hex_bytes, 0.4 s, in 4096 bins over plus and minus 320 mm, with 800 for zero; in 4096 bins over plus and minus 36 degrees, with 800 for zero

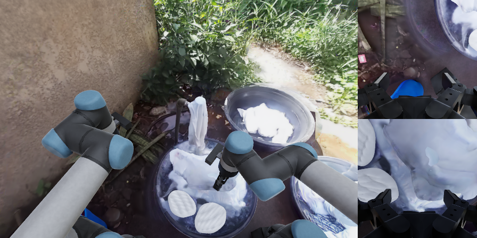R 168 713 281, 0 100 0, 64 0 77, 85. L -270 609 354, 0 100 -4, 79 -2 -61, 85. Camera 1026, -2 75 66, 100 3 0

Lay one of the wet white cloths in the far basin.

79B5D18DE7F9819178000800800800800800800002
